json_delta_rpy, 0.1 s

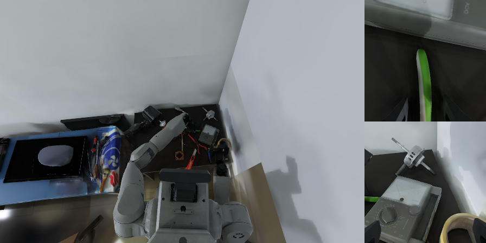R 450 -259 152, 95 -3 -32, -3 -100 0, 89. L 608 -98 14, -9 -42 -90, -98 19 1, 34. Camera 78 16 1362, 41 -1 -91, 2 -100 2

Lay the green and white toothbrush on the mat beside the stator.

{"left": {"rotation": {"roll": -0.2, "pitch": 0.2, "yaw": -0.1}, "grip": 0.00}}
